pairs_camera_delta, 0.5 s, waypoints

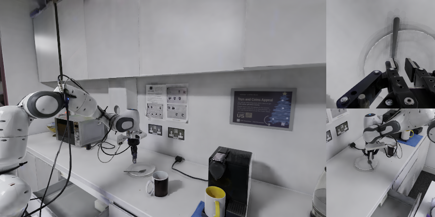R -187 342 1042, 1 99 15, -26 -14 96, 23. Camera 559, 0 -99 -12

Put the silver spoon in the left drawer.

position x=+4 y=+73 z=+10 rotation rx=-1.3 ry=+1.5 rz=+0.7 grip=+1
